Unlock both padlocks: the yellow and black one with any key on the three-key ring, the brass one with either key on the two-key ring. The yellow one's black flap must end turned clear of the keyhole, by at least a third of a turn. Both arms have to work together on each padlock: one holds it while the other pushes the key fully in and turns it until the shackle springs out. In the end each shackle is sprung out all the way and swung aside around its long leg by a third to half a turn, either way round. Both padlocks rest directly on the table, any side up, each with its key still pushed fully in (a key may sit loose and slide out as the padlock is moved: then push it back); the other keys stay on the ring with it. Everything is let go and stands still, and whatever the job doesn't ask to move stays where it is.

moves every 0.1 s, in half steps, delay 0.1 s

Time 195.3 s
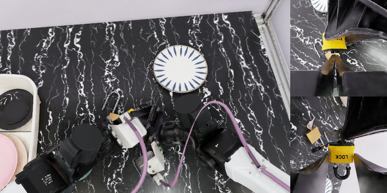C565 R488663308411543513463414534047 L484661307558548566556536425009

R503504506 L494506497
R503504506 L494506497
R504504504 L494506497
R504504504 L494506497
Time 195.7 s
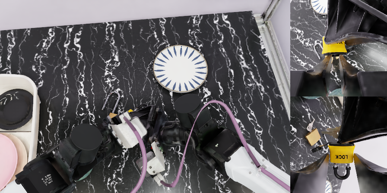C565 R488663308410543511463414534047 L485661307558547566556536425017

R504504504 L487496489
R504502504 L480486478
R503504506 L471474467
R503502506 L466460457
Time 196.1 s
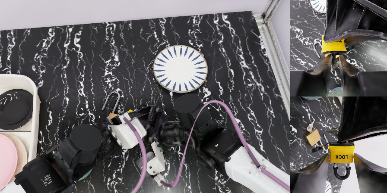C565 R487663307410543511463414534047 L484661306558548566555536425017

R505494514487510505490 L457462488495506487500
R504486522473516510490 L452474522490516477500
R503476528461520512490 L451486552485522468500
R503466534454522516490 L454496560483528464500
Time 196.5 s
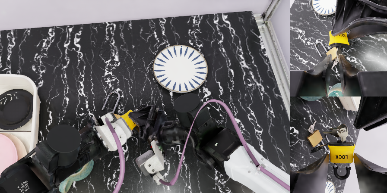C565 R487663308410543511465416540047 L477654306562544564557531424017

R505462535450522517490 L477496548484538458500
R505468529444522517490 L488494543484540452500
R506476525440520517490 L490488541485538448500
R506478523440520517490 L488480543485534446500
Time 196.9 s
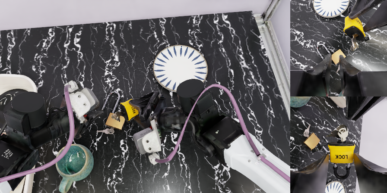C565 R487657314408537513477423559047 L468656317574537556555513418017

R506480521438520516490 L490476541485528444500
R508478521438520516490 L494472540483524444500
R506476521438520516490 L511466533483520444500
R506472523440520517490 L524464526483514444500
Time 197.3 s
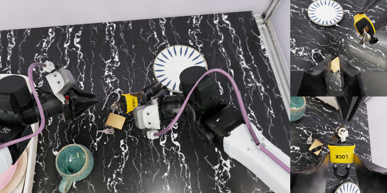C565 R487653318406533513490439578047 L465658326586523547549491414017

R506474521440520517490 L534466519481508446500
R506472521440520517490 L535472513479502448500
R506472523440522517490 L532482505473498449500
R506470525440522519490 L530490499468494451500
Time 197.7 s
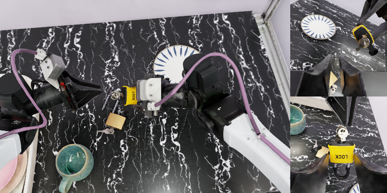C565 R487650322405529514502460592047 L468655331590505544543472414017

R506468525442522519490 L528490497468488453500
R506466527442522519490 L522488498468480455500
R503464528444522519490 L516486497466474457500
R503460528444522519490 L512486499466470459500
